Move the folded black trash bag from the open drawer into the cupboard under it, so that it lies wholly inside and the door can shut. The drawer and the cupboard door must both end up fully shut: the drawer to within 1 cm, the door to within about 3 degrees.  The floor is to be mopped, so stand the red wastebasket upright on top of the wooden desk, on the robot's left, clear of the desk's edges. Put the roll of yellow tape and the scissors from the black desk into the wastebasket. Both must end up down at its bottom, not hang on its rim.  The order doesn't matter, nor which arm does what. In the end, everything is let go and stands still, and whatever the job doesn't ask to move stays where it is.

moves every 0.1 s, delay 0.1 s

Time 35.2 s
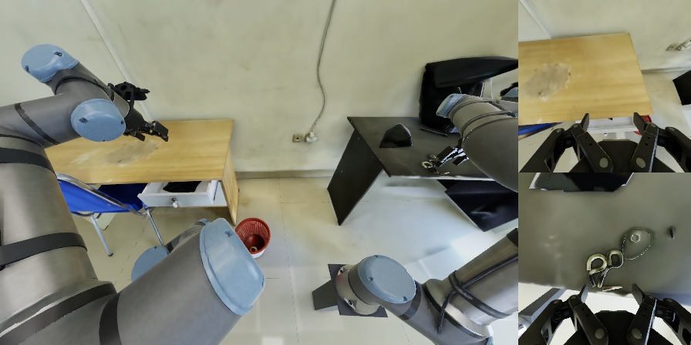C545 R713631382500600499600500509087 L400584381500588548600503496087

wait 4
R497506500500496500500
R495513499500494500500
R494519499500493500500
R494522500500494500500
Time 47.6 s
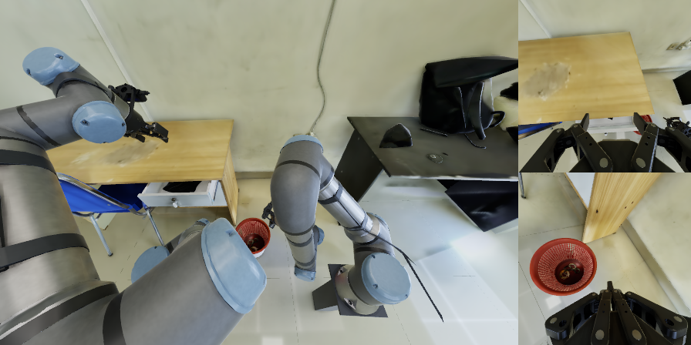C545 R516713369478580555547459578000 L399586380499588548600503496087

R546454519528463497500 L478573481497498499482
R546454518528462496500 L475586478496497499482
R546455518528462496500 L472595476496497499478
R546455518528463496500 L471600474496496498483
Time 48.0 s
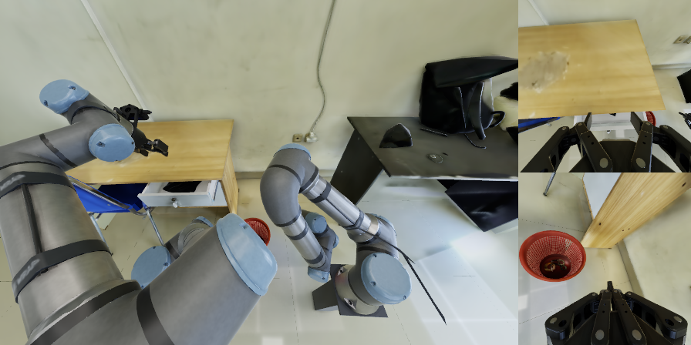C545 R526703374460568562521441578000 L394602376499589546600502498076

R542459516526466497500 L472599476496497498481
R538462514524469498500 L473598478496497498486
R530470511519476498500 L478590487497497499487
R523475509515481499500 L483583494497498499492
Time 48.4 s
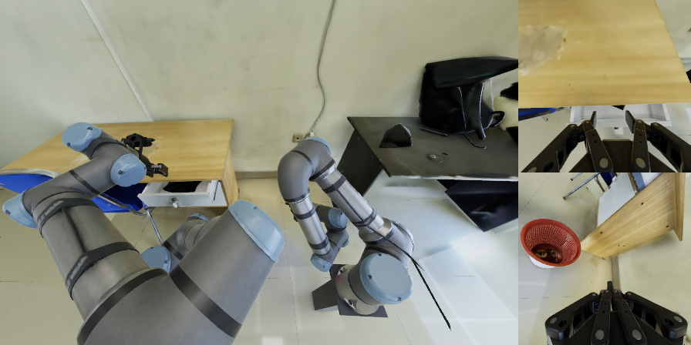C545 R536695377446557561500427568000 L388623371499590543600500500061

R515483506510488499500 L489575504498499500494
R508490504506493500500 L494570510
R504494502503496500500 L498555503
R502497501 L500542494
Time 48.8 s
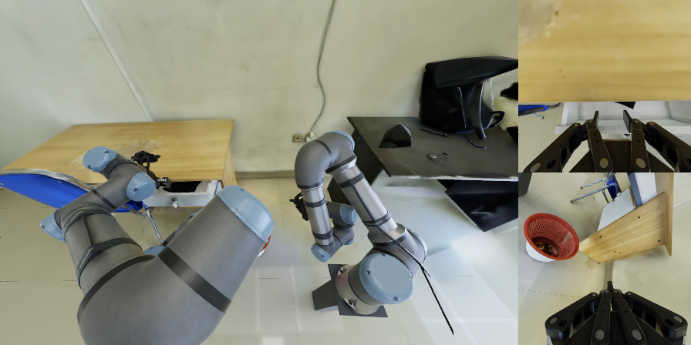C545 R541689379437551559490420558000 L383643371499591541600500502053

R501498501 L501527483
L501516474
L501508470
L502505466
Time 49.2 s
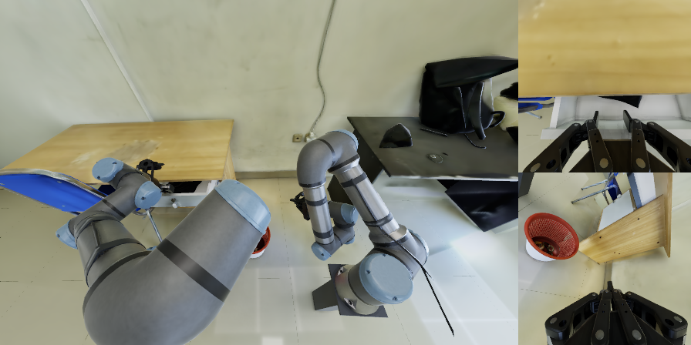C545 R541689380436550558489419557000 L383652369499591541600500502053

L502503468
L502502471
L502501479
L501501486
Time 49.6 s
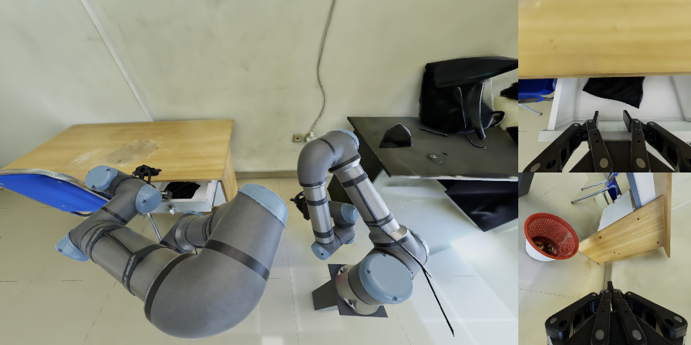C545 R541688380436550558489419557000 L383653360499591541600500502053

L501501492
L501501496
L501501498
hold
